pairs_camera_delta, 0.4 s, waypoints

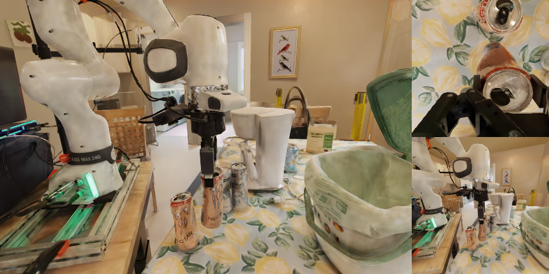R 10 98 488, 4 96 27, 10 -27 96, 60. Camera 426, -5 -96 -27

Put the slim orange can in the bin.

position x=+101 y=-120 z=-28 rotation rx=-0.6 ry=+1.7 rz=-4.8 grip=-1
